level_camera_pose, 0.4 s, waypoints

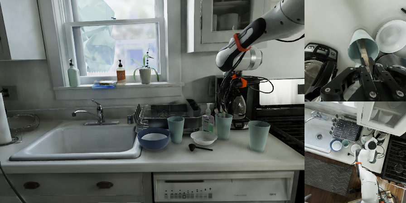R 373 256 955, -5 97 25, -95 3 -32, 15. Camera 439, -1 22 97, 100 4 0
R593564489495597525405503468015

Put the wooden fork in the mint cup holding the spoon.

R593564488494596527405503468000
